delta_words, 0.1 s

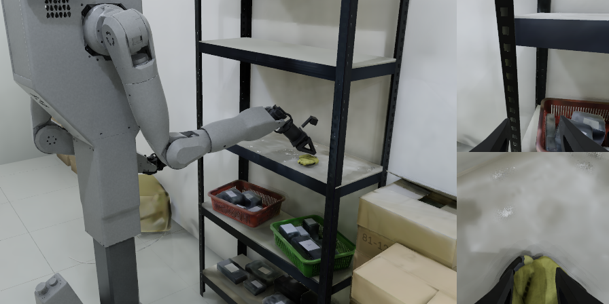R 331 625 1725, 73 69 5, 7 0 -100, 36. L -213 745 2018, 60 3 80, 80 -1 -60, 42. Base. Camera 1096, 0 34 94, 100 0 0

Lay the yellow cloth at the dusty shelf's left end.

R right 1 down 11 away 3 tipaway 0 close 1 L right 0 tipaway 0 close 1
